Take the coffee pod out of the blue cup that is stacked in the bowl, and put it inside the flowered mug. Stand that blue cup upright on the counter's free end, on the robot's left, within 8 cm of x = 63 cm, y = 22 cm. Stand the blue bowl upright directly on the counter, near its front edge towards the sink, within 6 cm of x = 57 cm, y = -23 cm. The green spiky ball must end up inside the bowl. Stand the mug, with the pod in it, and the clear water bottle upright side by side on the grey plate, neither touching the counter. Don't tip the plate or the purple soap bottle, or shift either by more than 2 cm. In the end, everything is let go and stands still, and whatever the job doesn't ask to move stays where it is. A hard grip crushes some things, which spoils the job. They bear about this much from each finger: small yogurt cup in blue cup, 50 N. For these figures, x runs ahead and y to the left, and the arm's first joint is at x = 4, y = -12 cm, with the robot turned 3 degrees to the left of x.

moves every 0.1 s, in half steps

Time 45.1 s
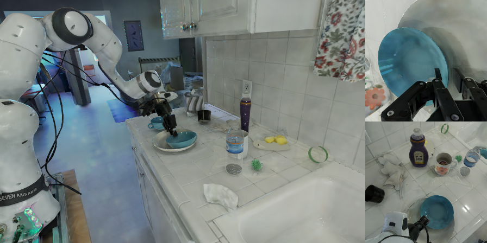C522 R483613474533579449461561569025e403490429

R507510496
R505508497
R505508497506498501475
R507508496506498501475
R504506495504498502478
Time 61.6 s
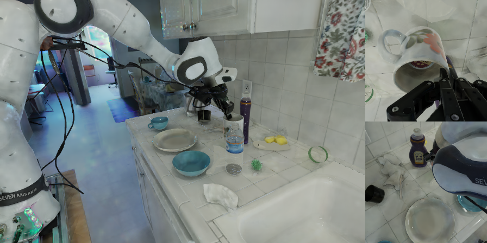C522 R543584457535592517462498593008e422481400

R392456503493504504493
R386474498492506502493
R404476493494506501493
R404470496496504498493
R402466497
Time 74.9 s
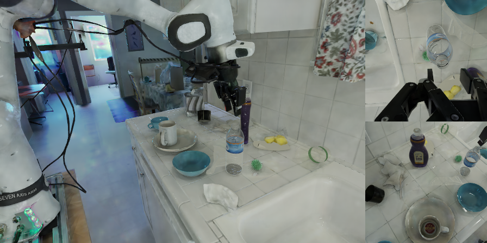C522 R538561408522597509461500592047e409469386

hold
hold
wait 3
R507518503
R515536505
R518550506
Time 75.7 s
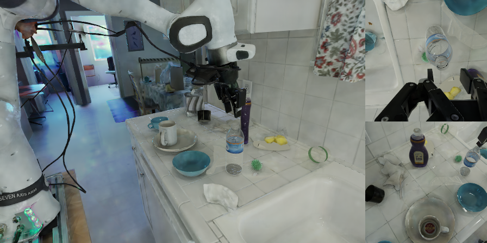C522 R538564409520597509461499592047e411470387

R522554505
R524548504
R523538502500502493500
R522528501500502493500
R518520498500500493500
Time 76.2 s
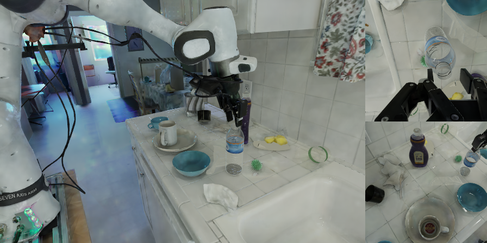C522 R540572410520598509461500592047e414472390

R512518497
R510518496
R507520496
R506522494
R506516494
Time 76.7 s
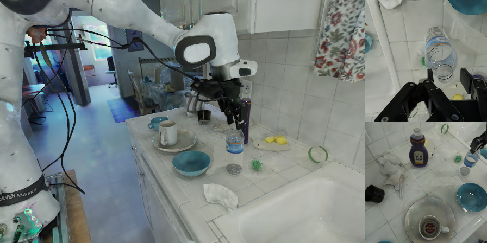C522 R541575410520598508461500592047e416473391

R503512493
R504506495
R504504495
R504504495
R503504493
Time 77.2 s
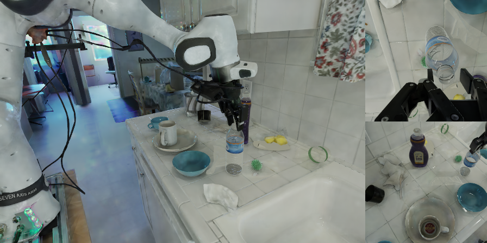C522 R541576410521597508461500592047e416474391

R501504494
R498502497
R496498500
R496494500
R494494501
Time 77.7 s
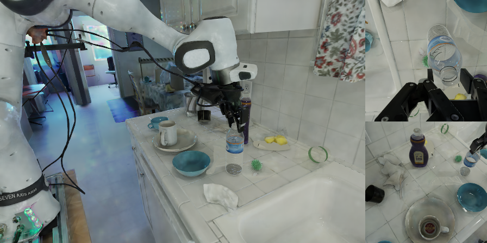C522 R542577410522597509461501592047e416474390

R496494500
R496496500
hold
hold
hold
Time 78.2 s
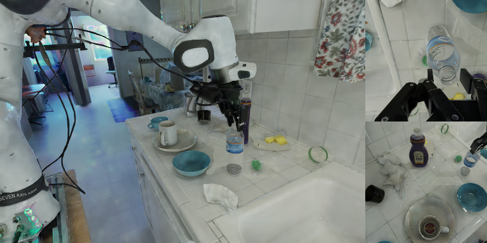C522 R541576410522597509461500592047e415473390

hold
R500500500500500500460
R502500499500500500460
R502500499500500500460
R502500499500500500467
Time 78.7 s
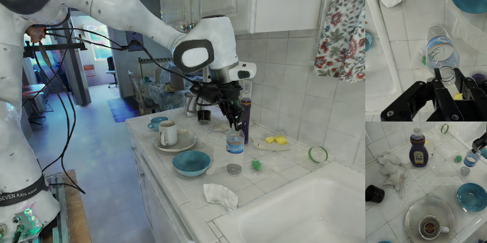C522 R541576410522597509461500592026e415473390

R502502499500500500474
R502502499500500500475
R502502499500500500476
R493480497
R486460497
R480422503
R473392510
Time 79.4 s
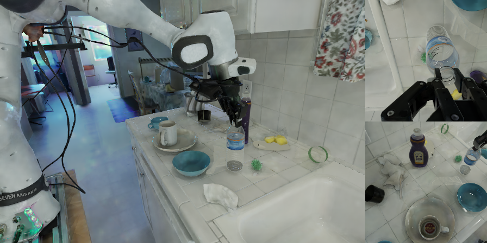C522 R541571410524597511461500592025e413472389

R462400533
R454418554496502505490
R450444571496504505490
R443474575493504504490
R436492572493504504490
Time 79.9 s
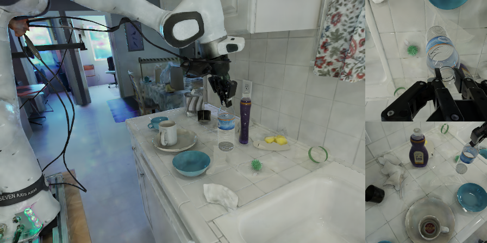C522 R534558422523596512459498591025e406467386

R429504567493504504490
R444504542495504503490
R445502541494506501490
R445500544494506499490
R439500557494506499490
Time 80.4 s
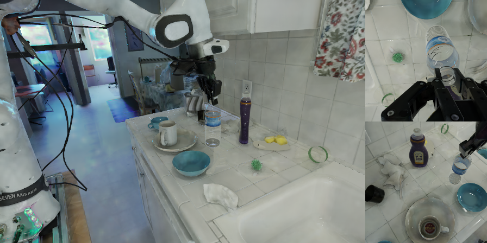C522 R524559433521597511459498591025e402466387

R451500547496504498490
R451500549496504498490
R452500551496504498490
R445502560495504496490
R458500547495504496490
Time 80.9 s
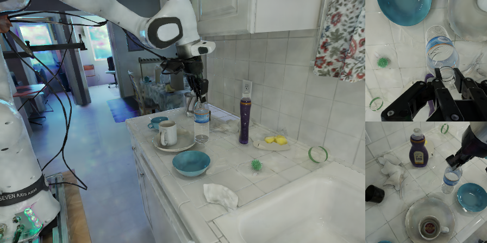C522 R514560445520597511459498591025e398465387

R457500552495504496490
R458500554498506497490
R453502564498506497490
R464500548497506495490
R460508550495504496490
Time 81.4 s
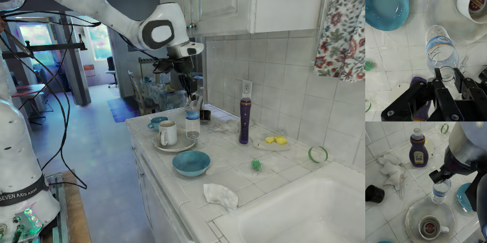C522 R506561457520597511459498591025e396464388

R460514550495504496490
R458518554495504496490
R470514542497504495490
R479526527497506495490
R490534514497506495490
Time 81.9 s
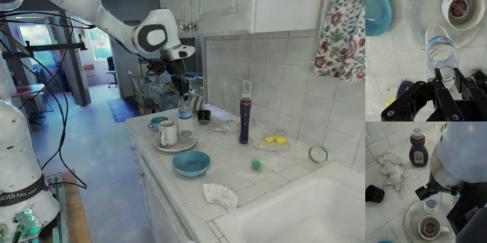C522 R498564466520597511459498591025e395464389

R494540506495506496490
R496538505495504496490
R499534506495504496490
R500528504497504495490
R502526503497504495490
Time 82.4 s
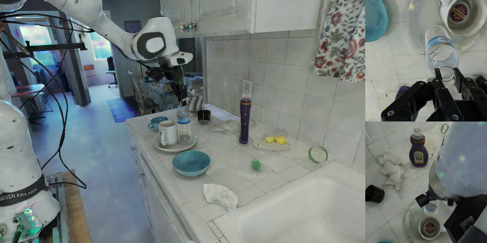C522 R496570466520597511459498591025e395465390

R502524503497504495490
R502522503495504496490
R502522503496504498490
R504518502496504498490
R505512504498504497490
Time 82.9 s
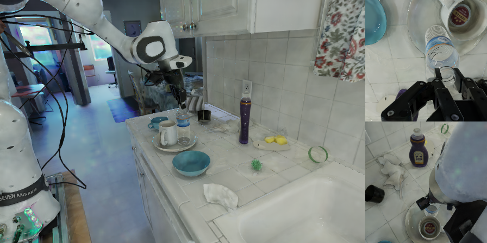C522 R495573466520597511459498591025e396465391

R507508503497504495490
R507506503498504497490
R507504503498504497490
R507504503498504497490
R507504503
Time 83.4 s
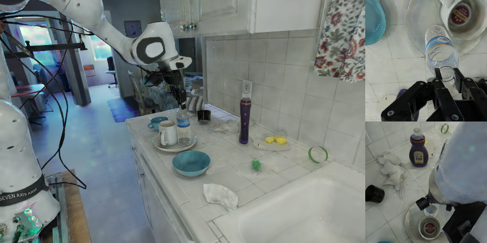C522 R495574466521597510460499592025e396465391

R504504502
R506504501
R506504499
R506504499
R506504499497500499526
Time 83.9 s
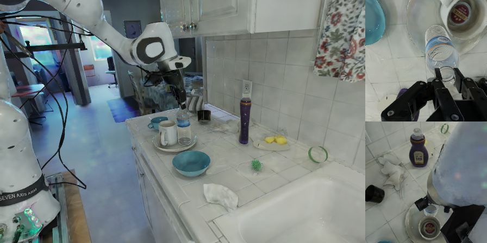C522 R495574467522597510461500592025e396465392

R504502500497500499526
R503502498497500499526
R502502499500500500517
R499498503500500500508
R498492504
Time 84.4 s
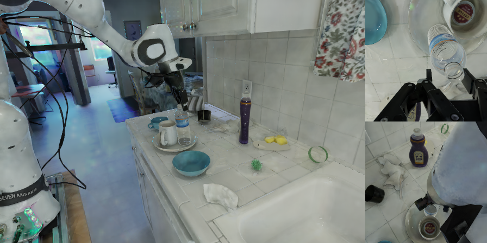C522 R496575466522597509461501592050e397465392

R498490504
R497492502
R494496499
R494498499
R493498497
R493498497
R493498497
R493498497
R493498497
R493498497
R495498496
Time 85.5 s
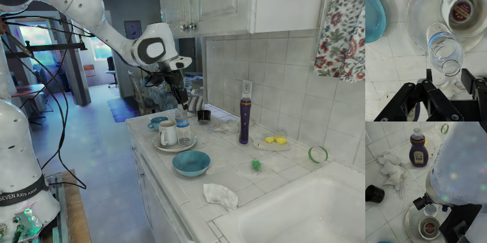C522 R496574467523597509461501592050e396465392

R495500496
R496500498
R496502498
hold
hold
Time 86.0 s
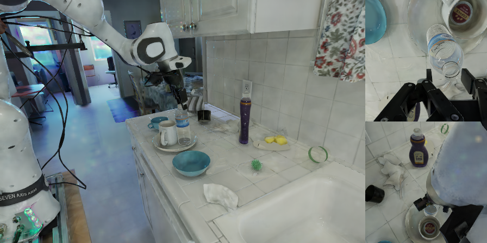C522 R496574467522597509461501592050e396465392

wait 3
R495482496
R488464491
R504452476
R525446464501502502500
R552470451501504502500
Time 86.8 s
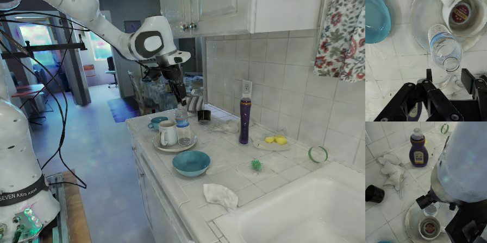C522 R496568464522597509462500593050e394464389

R575496442499504503500
R585518443
R589532450500502504500
R591540458500502504500
R595542463500504504500
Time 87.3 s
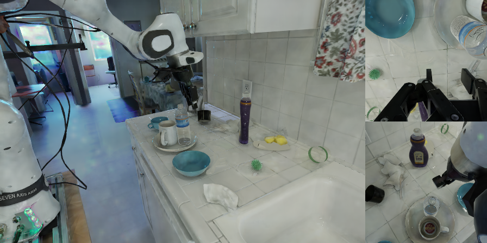C522 R508569451522597507466501594050e398465389

R598544465
R599546467502502503500
R602546468501502502500
R604548467501502502505
R604548467501502502505
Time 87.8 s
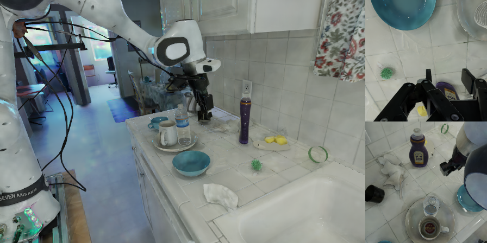C522 R521576442520598505469501595053e407470393

R603550465503502501500
R602552463503502501500
R602552463501502502500
R602552463501502502500
R599556462501502502500
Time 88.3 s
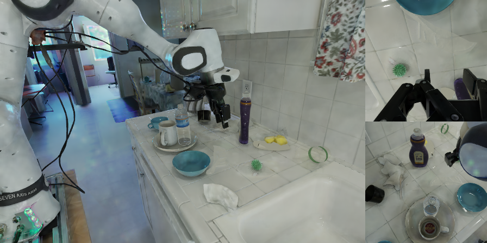C522 R535584432519598504473501596055e417476396

R594558458502502503500
R591560458
R590560456504502502500
R588562455504502502500
R584560460
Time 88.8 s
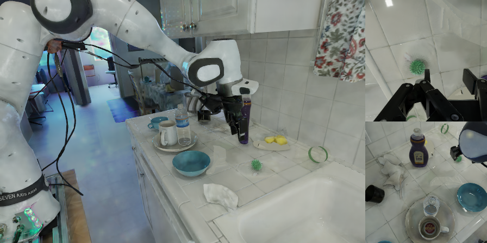C522 R548593421518598502477502597055e427484397

R567548475504500502500
R558544480
R551538487504498502500
R545536489
R540534489504498500500
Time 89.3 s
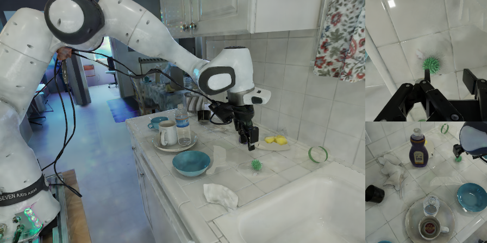C522 R554598415517599501479502598055e434491397

R537532491
R534528493504498500500
R533526496
R531524497
R529524498506498501500
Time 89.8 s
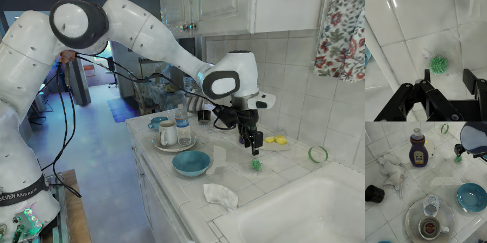C522 R557601412517599501480503598055e436493396

R529524498
R526522500
R522518505504496500500
R520516509504496500500
R518514510504496500500
